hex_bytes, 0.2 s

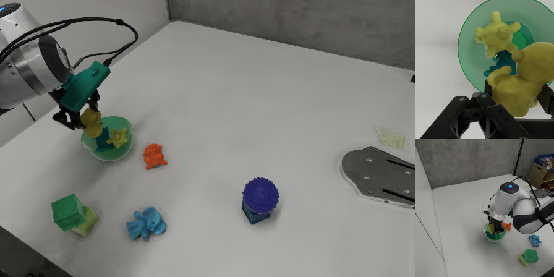R -357 534 579, 8 98 17, -44 19 -88, 56. Camera 670, -3 73 68, 100 4 0

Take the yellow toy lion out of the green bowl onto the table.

72C93F7C27A88097FBCD9
